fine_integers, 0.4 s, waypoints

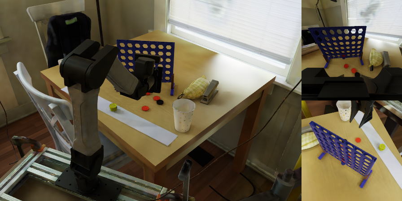R 463 -22 129, 94 17 -31, 17 -99 -1, 53. Camera -405 -364 726, 75 30 -59, 37 -93 0
46268,-2202,12908,-24466,-1956,-17769,5330

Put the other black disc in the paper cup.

47103,-4535,6370,-26830,-1976,-14818,5301
